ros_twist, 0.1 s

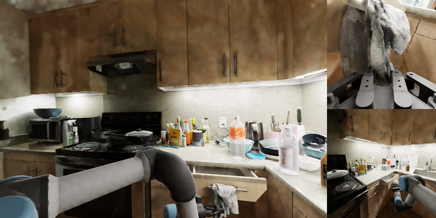R 691 -313 -177, 60 -79 -14, -74 -62 26, 21. Camera -70 -312 368, 93 38 0, 38 -93 -2

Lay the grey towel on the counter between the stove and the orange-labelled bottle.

twist: {linear: {x: 0.000, y: 0.005, z: -0.002}, angular: {x: 0.01, y: 0.02, z: 0.03}}
gripper: {position: 0.014}
